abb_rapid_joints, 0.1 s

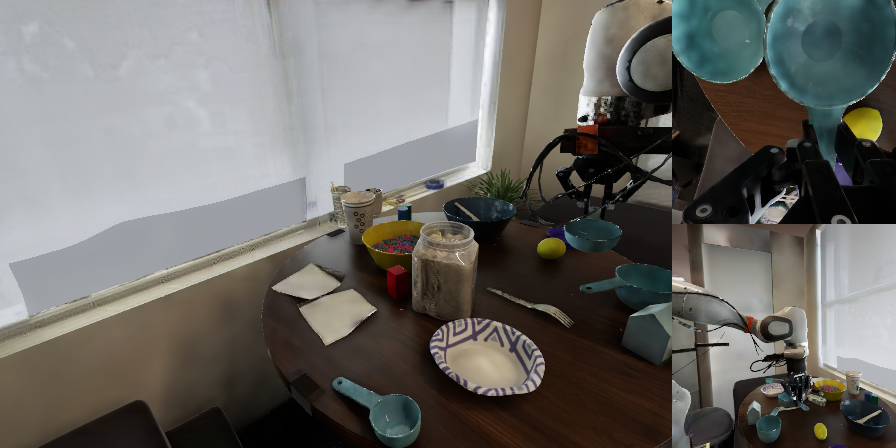R joints -2 -21 -12 -130 -11 109 71, 420 -145 133, -3 -8 -100, 98 17 -5, 20. Camera 299 608 420, 68 -62 -39, -69 -71 -9
MoveAbsJ [-2.0,-20.6,-12.4,-129.8,-10.9,108.7,70.8], vmax, fine, tool0;
g_MoveTo 20.4;

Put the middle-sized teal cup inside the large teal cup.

MoveAbsJ [-4.0,-30.5,-10.8,-138.6,-14.9,109.7,74.2], vmax, fine, tool0;
g_MoveTo 0.0;
